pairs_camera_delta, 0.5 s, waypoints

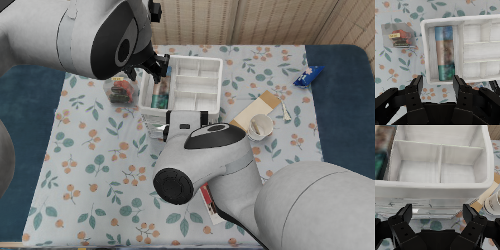R 19 3 755, 13 -30 95, 99 3 -13, 80. L -101 -116 648, 4 32 95, 99 13 -9, 49. Camera 858, -1 -39 -92

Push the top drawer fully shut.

R: position x=+2 y=+6 z=+0 rotation rx=-0.4 ry=+0.1 rz=-0.1 grip=-1 | L: position x=+0 y=+0 z=+0 rotation rx=+0.0 ry=+0.0 rz=+0.0 grip=+1
